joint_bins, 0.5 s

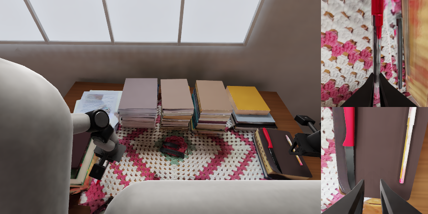R joints -11 95 -32 -106 91 43 0, 353 -449 125, 16 8 -98, -8 -99 -9, 21. L joints -42 57 -74 -99 -86 -47 -46, 366 266 52, 7 24 -97, 27 93 25, 7. Torso joints 720. Base. Camera 61 61 672, 69 0 -72, 0 -100 0

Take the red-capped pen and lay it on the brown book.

124 125 123 109 139 132 127 63 122 133 131 111 156 138 130 0 128 128 128 128
